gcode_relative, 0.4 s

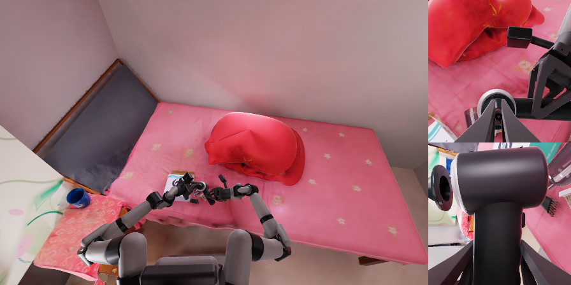R 408 -72 149, 8 91 -40, 20 -40 -89, 41. L 440 -11 230, 47 -77 -42, -85 -52 0, 6. Camera -41 -69 1214, 62 -3 -79, -3 -100 2

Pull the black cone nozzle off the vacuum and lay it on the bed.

T1 G91 G1 X29.9 Y-29.9 Z-18.4 A-13.3 B-9.3 C3.0 S0.0
T2 G91 G1 X-18.1 Y2.0 Z0.1 A4.5 B2.1 C-0.4 S0.8
